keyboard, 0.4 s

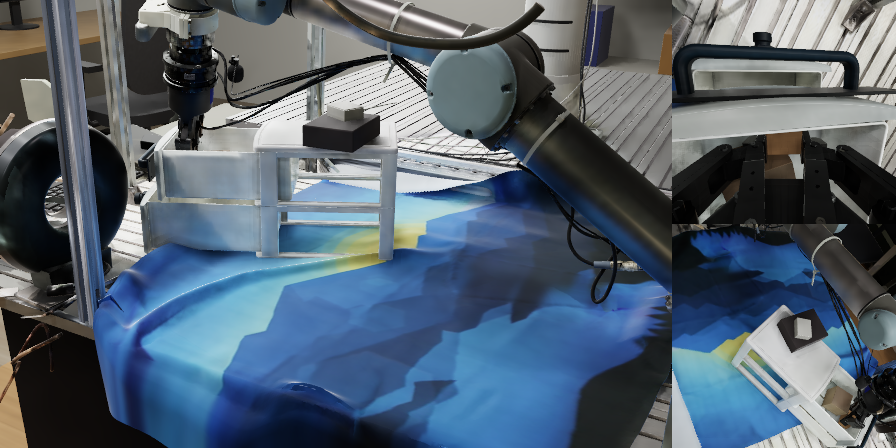R -257 424 1338, -11 96 26, 4 -26 97, 30. Camera 564, 0 37 93, 100 -1 0

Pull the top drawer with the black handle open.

> x30
